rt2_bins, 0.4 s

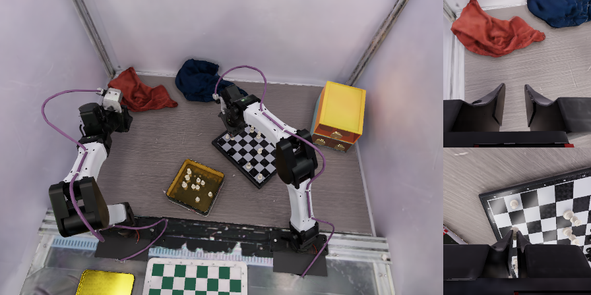R 384 -41 84, 30 22 -93, 56 -83 -1, 7. L 372 362 166, 90 -13 -41, -15 -99 0, 32. Camera -195 -34 991, 49 3 -87, 8 -100 1

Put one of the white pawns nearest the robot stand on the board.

0 128 127 113 128 128 128 255 128 128 128 128 128 128 161
